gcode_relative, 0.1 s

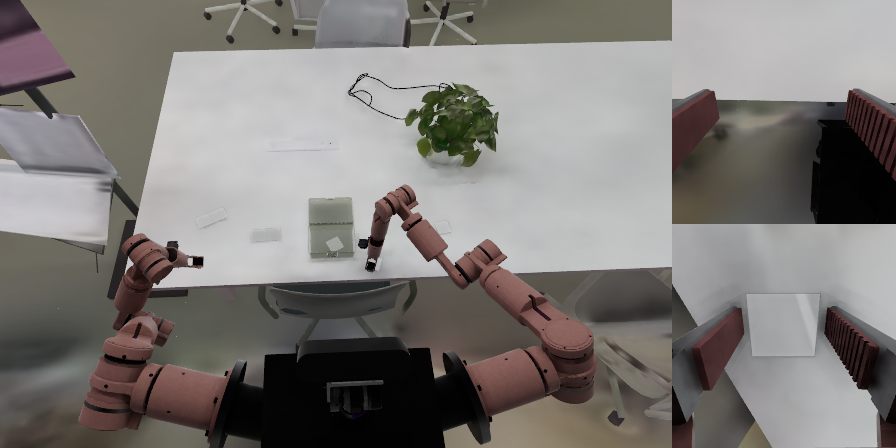R 437 -126 9, -1 0 -100, 95 -32 -1, 57. L 385 453 140, 27 2 -96, 2 -100 -2, 81. Camera -112 32 1236, 49 -3 -87, -5 -100 1

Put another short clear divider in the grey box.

T1 G91 G1 X-0.2 Y0.0 Z0.4 A0.0 B0.0 C0.0 S51.2
